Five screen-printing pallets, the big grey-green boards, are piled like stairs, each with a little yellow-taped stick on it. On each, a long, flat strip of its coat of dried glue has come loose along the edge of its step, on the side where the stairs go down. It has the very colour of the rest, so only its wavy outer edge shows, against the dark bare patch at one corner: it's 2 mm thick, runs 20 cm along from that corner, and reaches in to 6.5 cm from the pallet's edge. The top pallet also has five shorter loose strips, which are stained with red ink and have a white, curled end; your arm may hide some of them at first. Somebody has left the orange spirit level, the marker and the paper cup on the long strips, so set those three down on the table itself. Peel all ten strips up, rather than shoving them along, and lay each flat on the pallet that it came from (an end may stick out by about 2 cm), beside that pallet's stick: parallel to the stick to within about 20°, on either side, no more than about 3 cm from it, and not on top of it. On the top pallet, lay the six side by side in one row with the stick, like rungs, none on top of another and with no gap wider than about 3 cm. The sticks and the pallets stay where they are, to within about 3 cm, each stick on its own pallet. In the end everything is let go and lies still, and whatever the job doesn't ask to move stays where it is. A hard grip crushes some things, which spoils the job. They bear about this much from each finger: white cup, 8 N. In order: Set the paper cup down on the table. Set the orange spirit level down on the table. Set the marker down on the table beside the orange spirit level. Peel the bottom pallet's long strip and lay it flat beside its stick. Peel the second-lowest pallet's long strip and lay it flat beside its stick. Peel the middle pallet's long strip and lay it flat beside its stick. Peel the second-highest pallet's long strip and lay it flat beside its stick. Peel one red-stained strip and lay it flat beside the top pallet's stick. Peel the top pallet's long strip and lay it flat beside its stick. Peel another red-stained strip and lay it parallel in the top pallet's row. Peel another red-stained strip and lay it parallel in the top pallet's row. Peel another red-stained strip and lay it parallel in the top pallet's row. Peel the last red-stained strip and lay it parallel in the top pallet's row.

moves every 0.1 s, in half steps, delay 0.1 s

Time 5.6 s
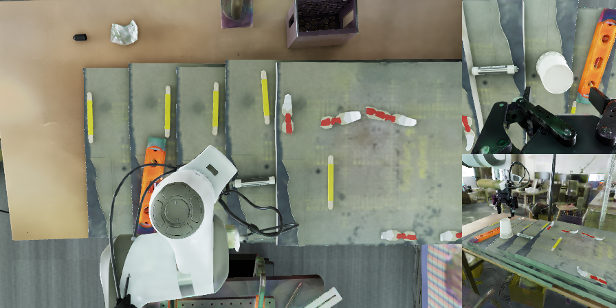C594 R486719219500600497400500498088e500597117

R503494482508504499500
R499494486506504500500
R499496486506502500500
R499496486506502500500
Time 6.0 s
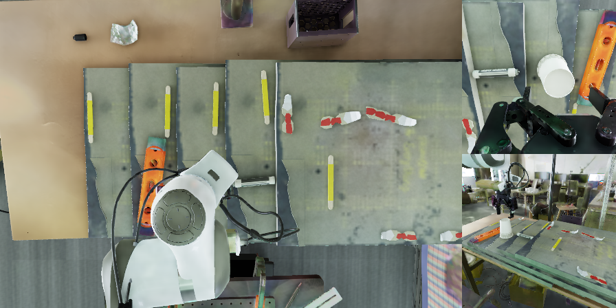C594 R486719218500600498400500499088e500597115

R499498486
R499496490
R500498494
hold
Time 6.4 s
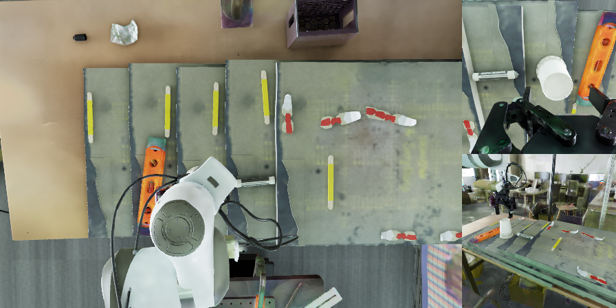C594 R486719217500600500400500500088e500596113

hold
R502502504
R502502504
R502502504
R502502504
R502502504
R502502504
R502502504
R502502504
R502502504
R500502504
R500502504
R500500504
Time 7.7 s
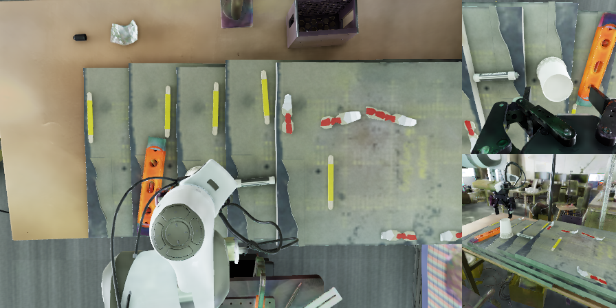C594 R486719216500600500400500500088e500596112

R500500504
hold
hold
hold
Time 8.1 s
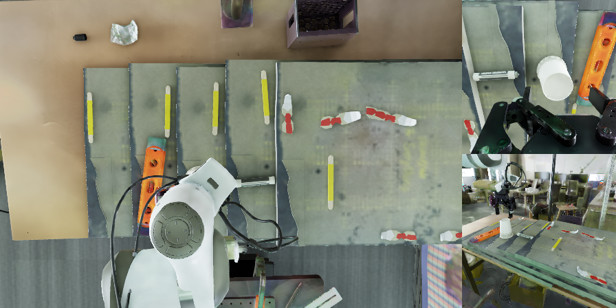C594 R486719217500600500400500500088e500596112

R500504502500500500484
R498510504500500500484
R498520504500500500487
R498530504
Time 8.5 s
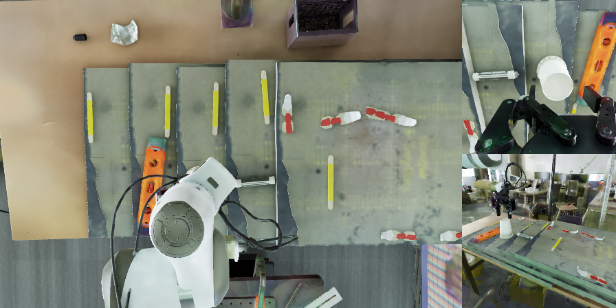C594 R486719217500600500400500500073e500596113

R498534504
R498536502
R498534500500500500485
R500530498500500500485
